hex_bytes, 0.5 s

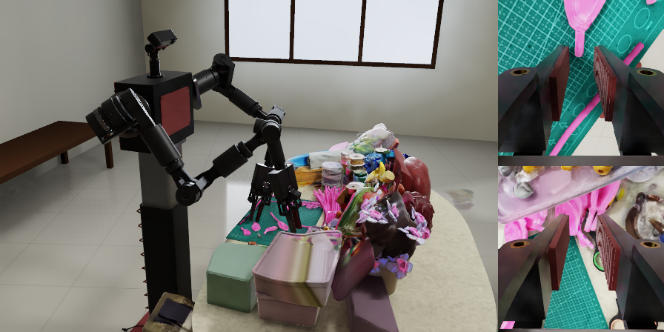R 162 777 1516, 26 96 -8, -65 11 -75, 23. L 23 866 1772, -25 96 -15, -93 -28 -25, 20. Camera 888, 0 34 94, 100 0 0

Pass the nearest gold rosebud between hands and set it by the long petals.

88982E7FC7346EB9EEB767D585278E800801808BDA
